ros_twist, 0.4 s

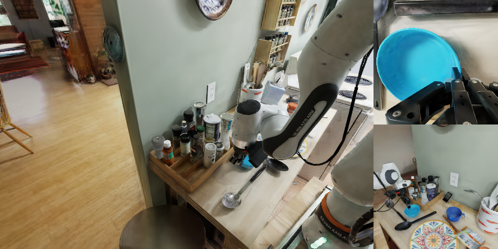R 360 -1 37, 11 -26 -96, -7 96 -27, 5. Camera 29 536 644, 67 -48 -57, -59 -81 0

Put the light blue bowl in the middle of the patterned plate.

twist: {linear: {x: 0.001, y: -0.011, z: 0.090}, angular: {x: 0.01, y: 0.00, z: 0.00}}
gripper: {position: 0.000}
